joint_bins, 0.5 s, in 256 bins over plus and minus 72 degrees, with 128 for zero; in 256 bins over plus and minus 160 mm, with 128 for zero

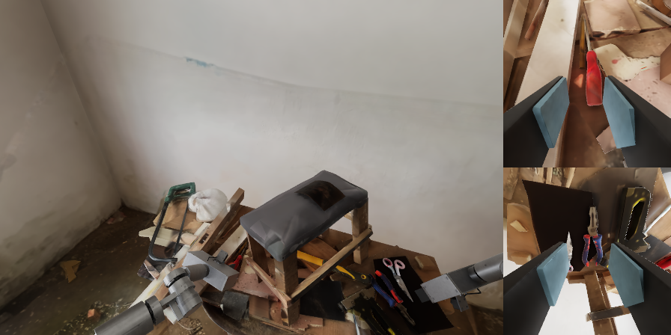R joints 124 -49 54 94 52 -84 13, 408 -487 145, 24 16 -96, -31 95 8, 41. L joints -106 -106 134 -58 16 39 -24, 553 82 47, 59 -35 -73, -52 -85 -1, 33. Torso joints 238. Base. Camera 64 2 793, 82 -1 -57, 0 -100 1

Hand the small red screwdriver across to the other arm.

128 128 128 128 128 128 128 130 126 132 137 128 125 129 119 101 128 128 128 128
